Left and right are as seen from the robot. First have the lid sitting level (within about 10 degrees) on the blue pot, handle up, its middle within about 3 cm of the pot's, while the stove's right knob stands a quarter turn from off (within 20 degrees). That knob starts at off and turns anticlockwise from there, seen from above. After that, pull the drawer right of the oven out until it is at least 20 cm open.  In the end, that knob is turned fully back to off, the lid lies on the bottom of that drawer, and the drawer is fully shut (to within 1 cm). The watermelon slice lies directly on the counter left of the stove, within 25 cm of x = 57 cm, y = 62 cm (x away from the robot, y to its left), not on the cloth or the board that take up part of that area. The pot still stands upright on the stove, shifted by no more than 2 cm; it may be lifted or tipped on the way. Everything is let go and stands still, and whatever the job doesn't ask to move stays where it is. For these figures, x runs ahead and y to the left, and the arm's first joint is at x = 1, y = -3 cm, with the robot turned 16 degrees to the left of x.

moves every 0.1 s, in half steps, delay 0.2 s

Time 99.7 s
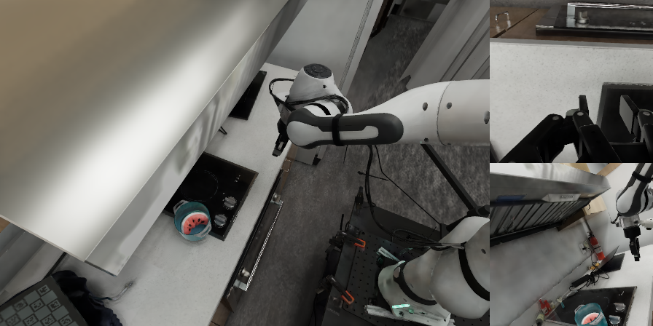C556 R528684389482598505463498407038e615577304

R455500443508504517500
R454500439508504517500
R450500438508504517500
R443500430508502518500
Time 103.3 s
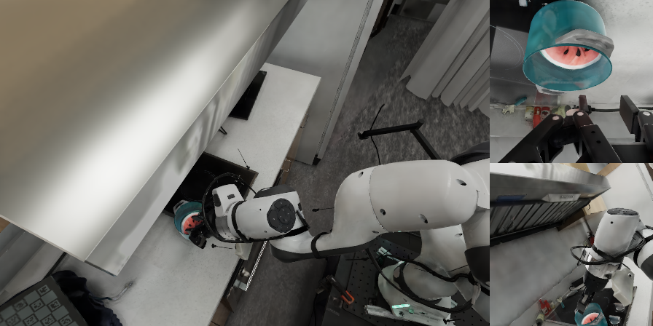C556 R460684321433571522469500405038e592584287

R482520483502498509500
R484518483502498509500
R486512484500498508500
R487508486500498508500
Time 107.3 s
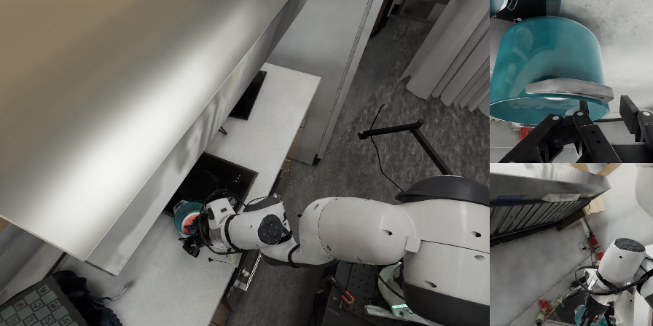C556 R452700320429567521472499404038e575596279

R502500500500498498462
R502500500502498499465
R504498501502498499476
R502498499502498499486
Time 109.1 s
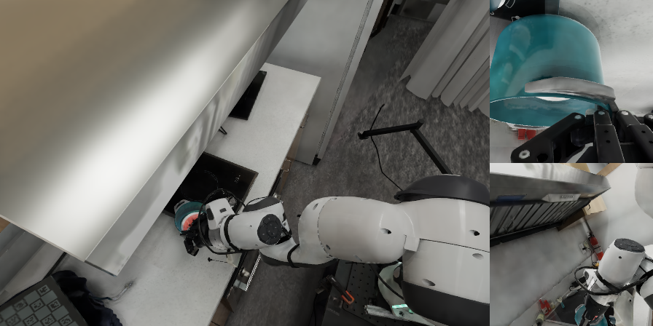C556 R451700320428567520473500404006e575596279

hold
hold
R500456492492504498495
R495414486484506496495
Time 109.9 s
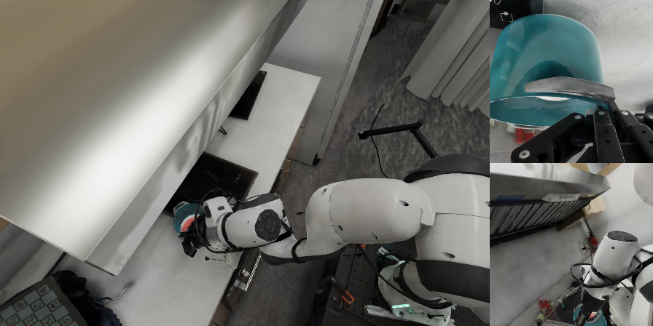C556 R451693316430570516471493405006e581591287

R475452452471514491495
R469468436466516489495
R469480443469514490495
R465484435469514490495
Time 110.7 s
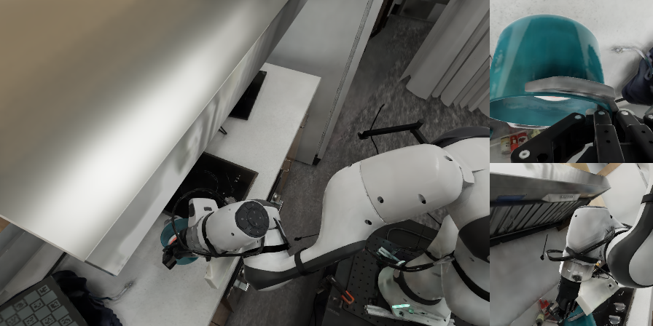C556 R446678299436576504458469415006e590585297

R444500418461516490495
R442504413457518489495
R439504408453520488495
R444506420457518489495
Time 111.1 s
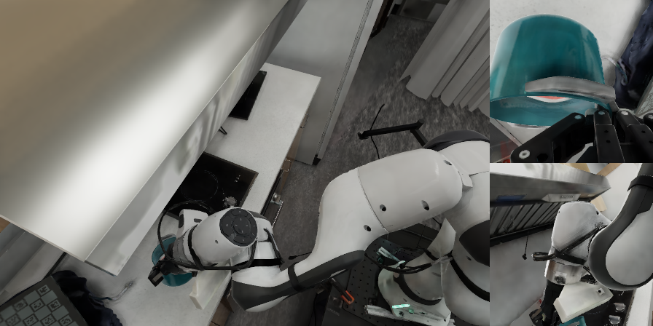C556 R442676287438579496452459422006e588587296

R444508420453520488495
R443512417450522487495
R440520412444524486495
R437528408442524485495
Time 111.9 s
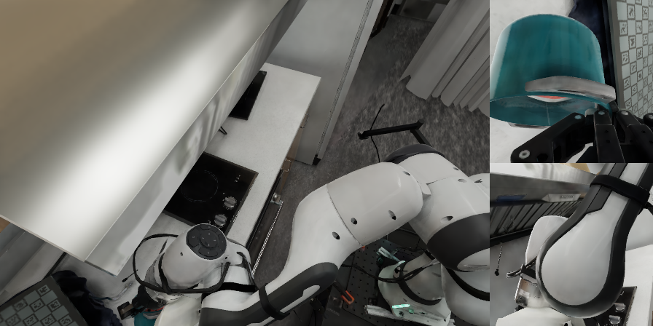C556 R432680263443578474437438454006e577596298

R453540459439524487495
R458528485435520490495
R465514510433516495495
R467500533432512501495
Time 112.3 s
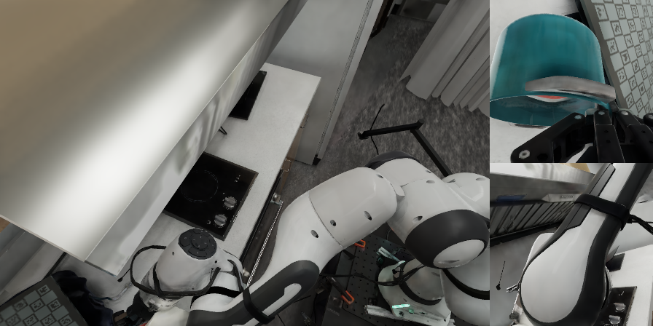C556 R429686255446575461429435474006e572602302

R469492548433510506495
R472488555432508508495
R474488553430508507495
R477486550430506507495
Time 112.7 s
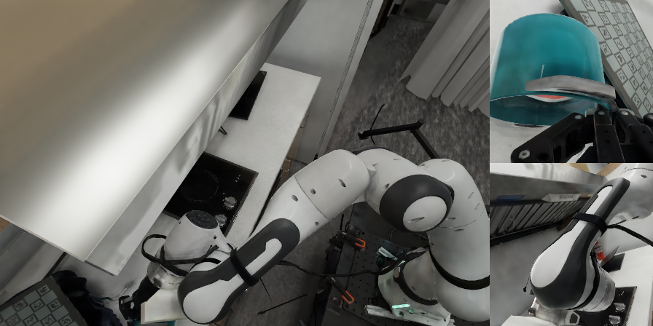C556 R429688260445562444428431495006e570611317

R480484547428504507495
R479480534445504507495
R477476535447504507495
R475474533449504506495
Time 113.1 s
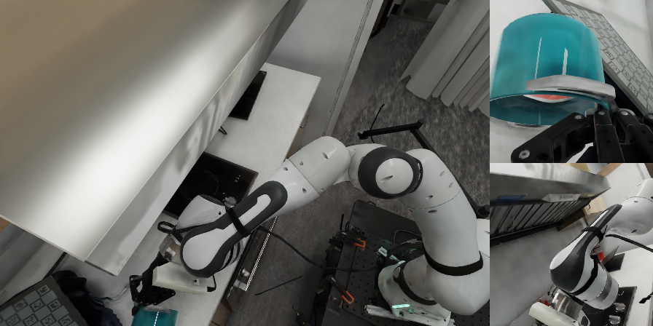C556 R429691266444545431429431513006e571623332

R477472533449504506495
R478472531459506506495
R479474536462506505495
R479476534462506505495
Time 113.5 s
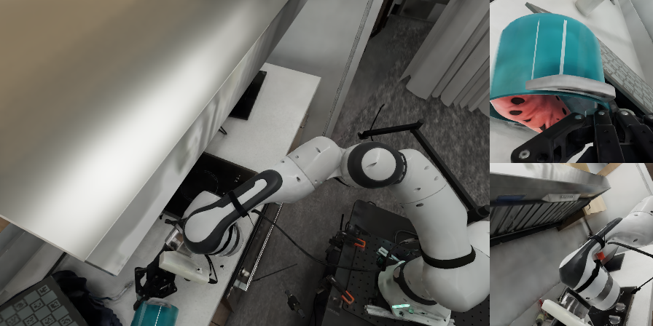C556 R429691268443532425430433524006e573633339

R480478536462504505495
R481480541460504504495
R481480541462504505495
R480478538468506504495
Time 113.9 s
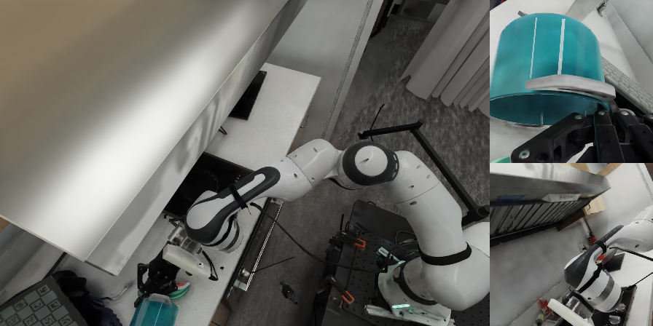C556 R429692269443524421430435531006e573640343

R481476532476506504495
R481474528481506503495
R481474526485506502495
R482474529485506502495
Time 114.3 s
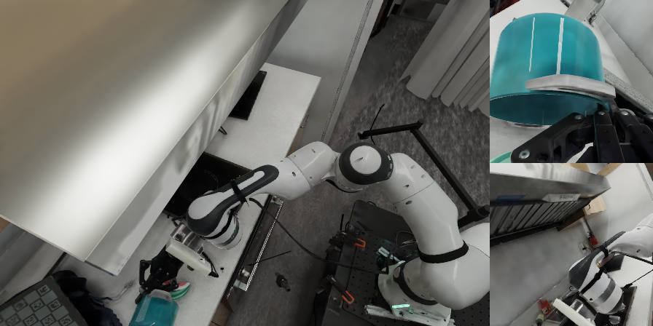C556 R429692271442517420431437536006e574645345

R485478525487504501495
R491484520491502502495
R495492511
hold
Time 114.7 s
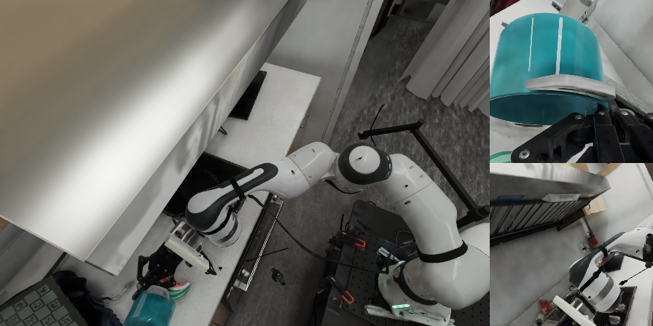C556 R427689274441513421432439541006e574647345

R501500496
R501502494
R501502494
R501502496
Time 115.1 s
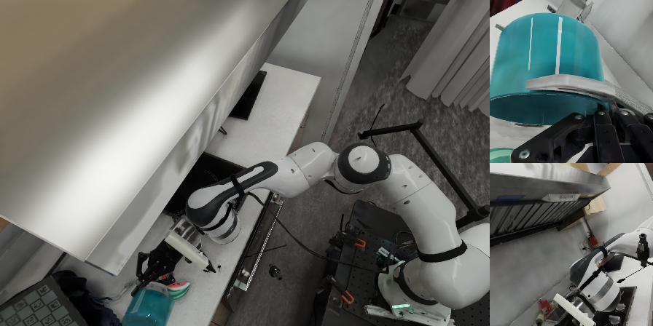C556 R426689275440511420433439542006e574647345

R501502496
R501502496
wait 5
R499474465492500500495
R496444427482500499495
R493424416498500500495
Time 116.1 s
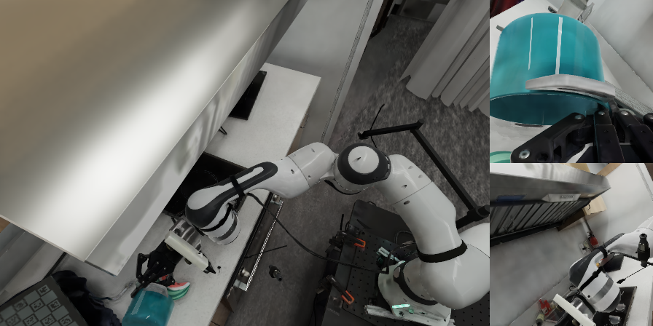C556 R426688273441511420433439542006e574647345

R489418423519502499495
R491426446540504496495
R496430466552506490495
R501444482561506489495
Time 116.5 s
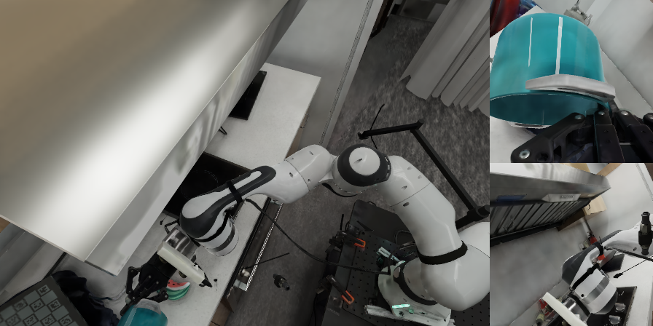C556 R425677261442510419433437540006e572641340

R503464495565506488495
R505484512567506488495
R506496524567508488495
R511502540565508490495
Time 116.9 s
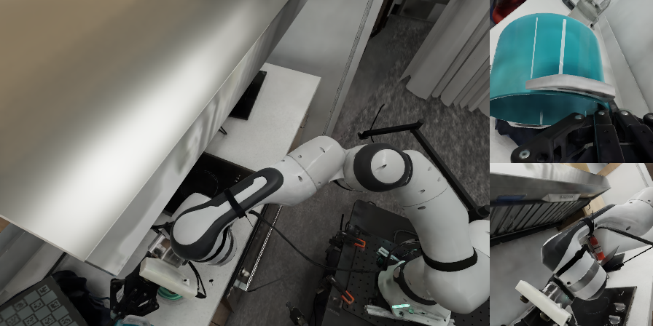C556 R425668255443531424432430523006e571623331

R514504551565508490495
R520508561563508489495
R525510564561506489495
R530512568560504490495
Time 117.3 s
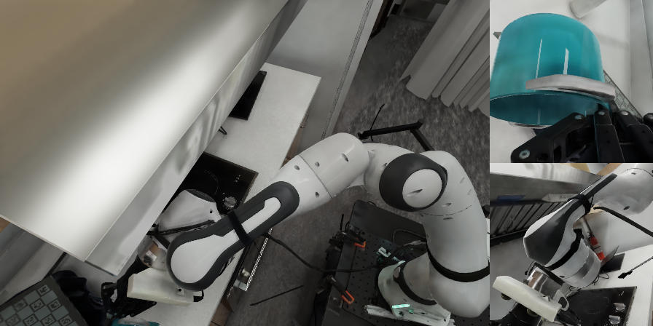C556 R424667259442553438431427503006e573608318

R535514567558502492495
R540510570557496496495
R544506571556492500495
R549508576553488501495
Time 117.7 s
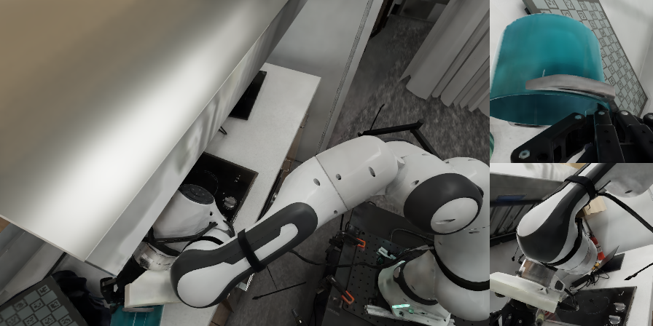C556 R426666266442566453431429485006e576599310

R552512581553486503495
R555522584555482504495
R556530587557480504495
R558538587556480506495
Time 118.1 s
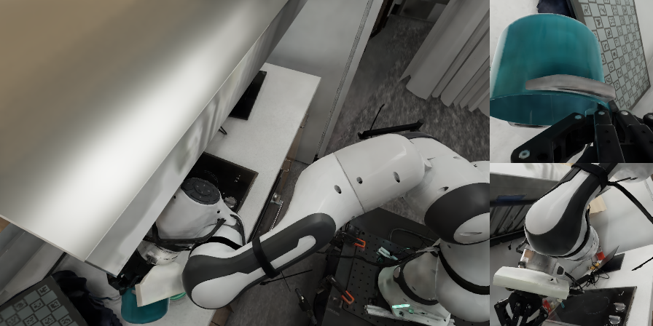C556 R430664276441574467435433464006e581594306

R558542589556480506495
R556546588556480508495
R556550587555480510495
R555554584555478510495
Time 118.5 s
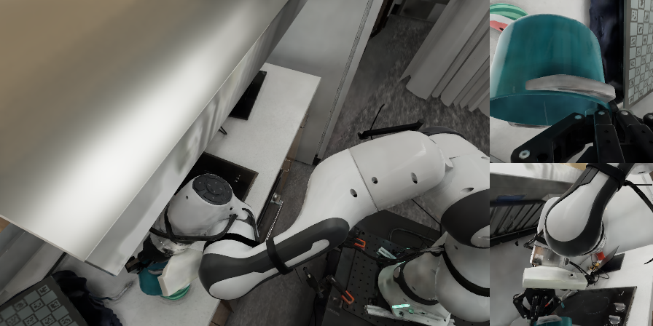C556 R436668290441579483443445439006e586589304

R554558580553478509495
R553560577551478509495
R553558577551478511495
R544546554539482508495
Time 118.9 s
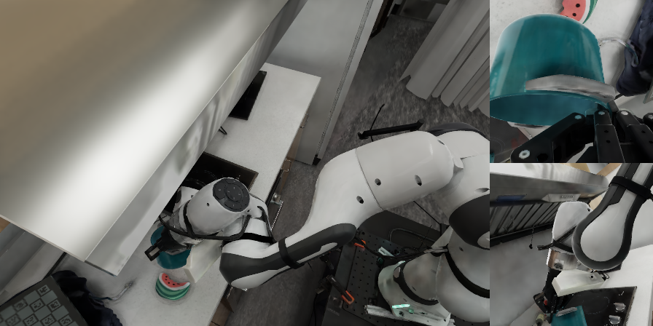C556 R442674303438579498452460422006e589587303

R544548553537482507495
R543552550539480508495
R536544536532484506495
R535550525528486505495
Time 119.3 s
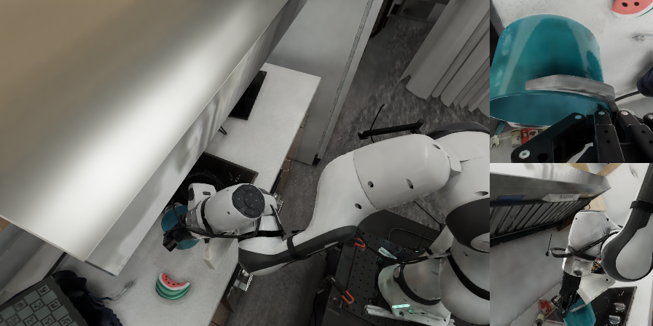C556 R446680314434575510460476411006e589587301

R527542509522488503495
R525548506522486503495
R520546501518486502495
R515546498514488502495
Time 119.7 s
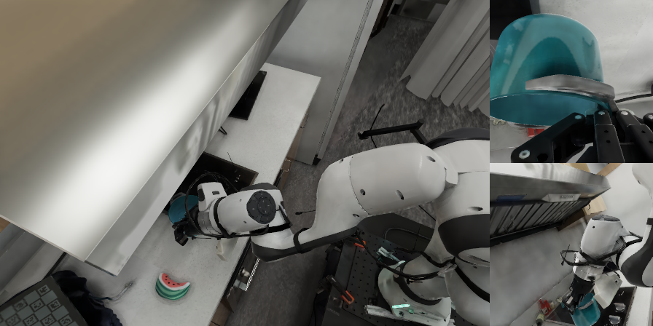C556 R449683320431571517465488407006e587587296

R510560494512490501495
R508568492511490499495
R506574491509492498495
R506572493506492500495
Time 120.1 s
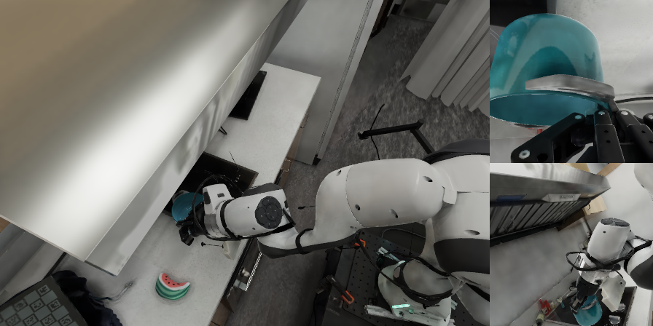C556 R451687322430568520468495405006e584589290

R505564495506494500495
R505556495506494500495
R505552495506494500495
R505548495506492500495
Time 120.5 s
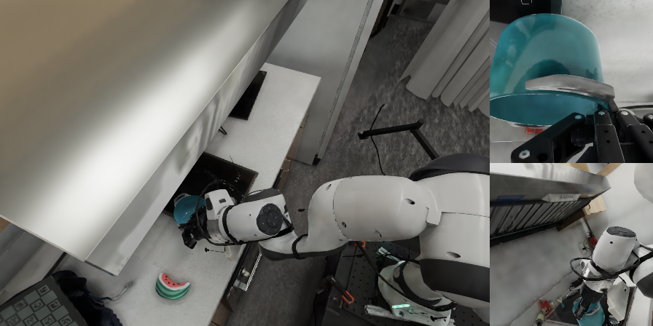C556 R451692322429568521469497405006e580592285

R507548496507492498495
R509548498507492498495
R507540496507492498495
R508534494505492497495
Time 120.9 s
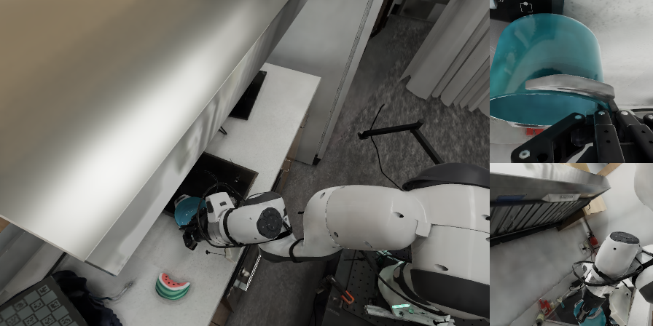C556 R451695323429567521469497405006e578594283

R508530494505492497495
R508528494504492499495
R508528494504492499495
R508528494505494497495
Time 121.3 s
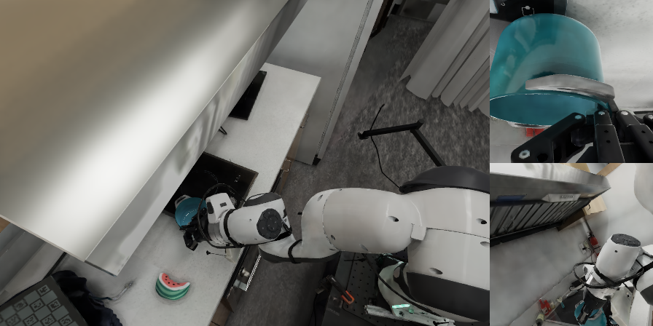C556 R451696323429567521470498405006e577595282

R508528494503496497495
R503518495
R501508496
hold
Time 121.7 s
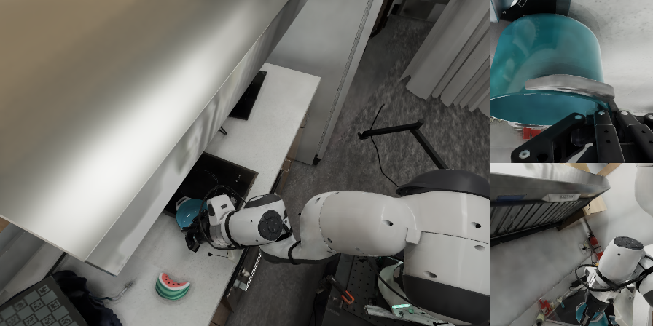C556 R452699322429567521472500404006e576596281

R502502500500500500532
R502502500500500500532
R502502500500500500530
R500500500500500500520
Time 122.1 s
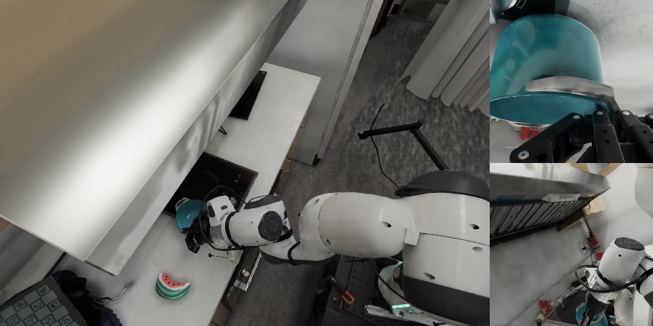C556 R452700322429567520473500404018e575596281

R500498500500500500510
hold
hold
hold
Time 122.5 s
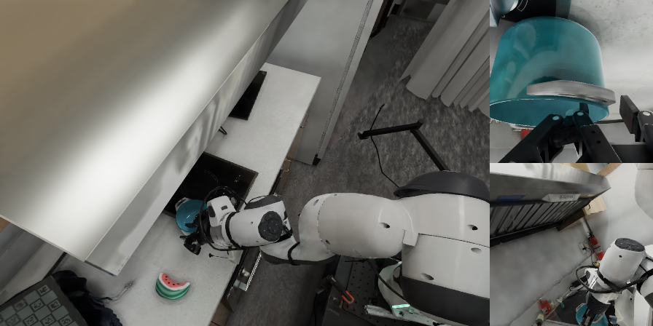C556 R452700322429567520473500404038e575596281

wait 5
R507480498
R514464495
R527436490
R544418489
R557412486
R567414486498502493500
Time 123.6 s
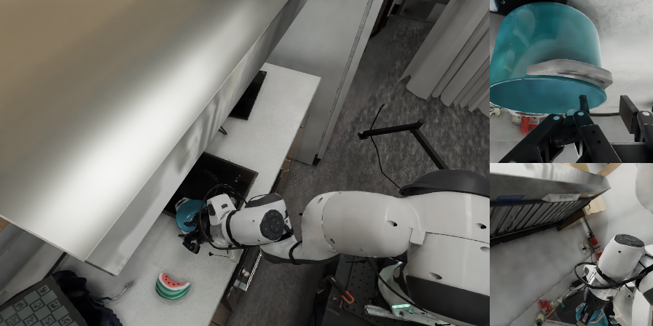C556 R452693321427565520473500404037e579593281

R557442486498502493500
R546470489498502493500
R533494492498502491500
R524506496500502492500
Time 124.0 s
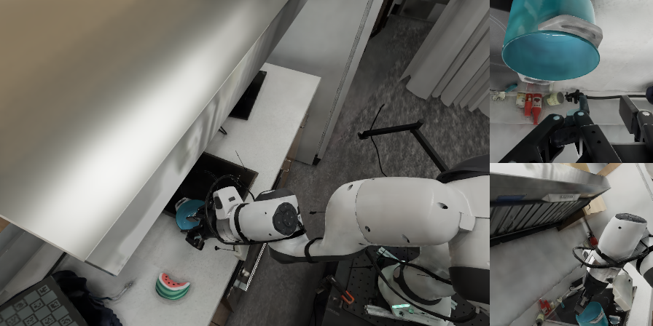C556 R458681320426564520473499404037e588586282

R516508500500502494500
R513506499500500494500
R510502501
R506498500
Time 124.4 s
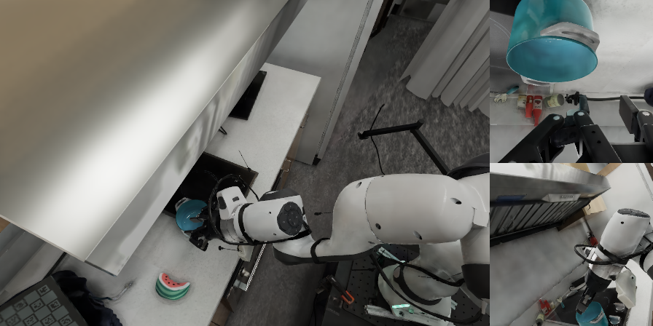C556 R460683320428566520473500404037e591584283

R502496499
hold
hold
hold
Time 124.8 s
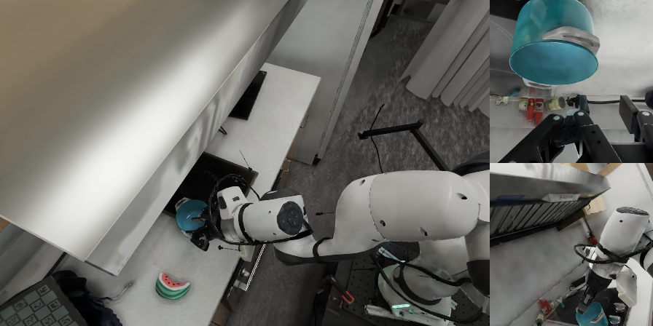C556 R460682319429567520472500404037e592584283

hold
hold
hold
hold
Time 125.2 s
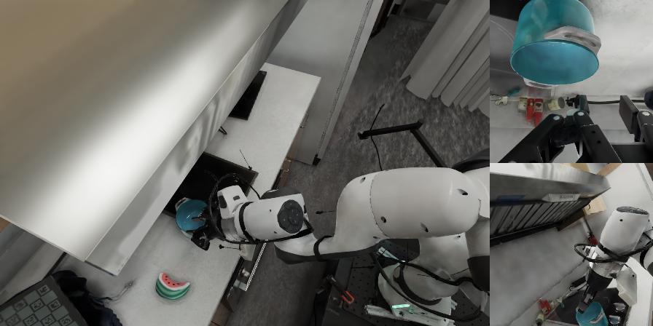C556 R461682320429567520473500404037e593583284

hold
hold
hold
hold
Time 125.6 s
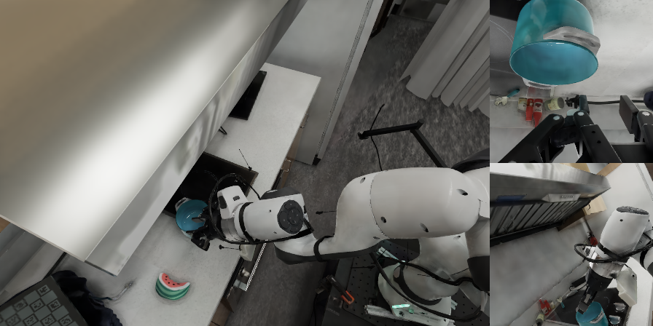C556 R461682319429567520473500404037e593583284

hold
hold
hold
hold
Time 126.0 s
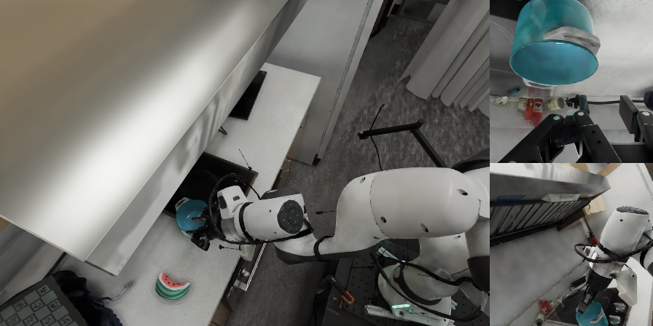C556 R461682319429567520473500404037e593583284

hold
hold
hold
hold
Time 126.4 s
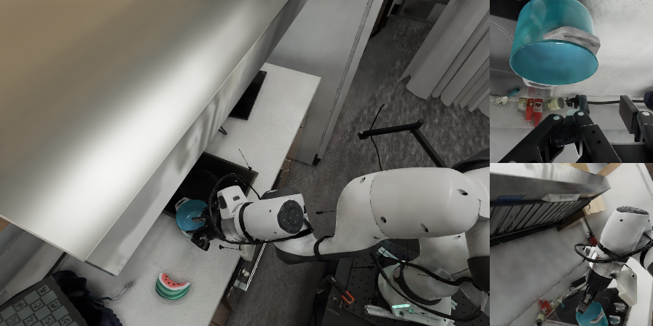C556 R461682319429567520473500404037e593583284

done
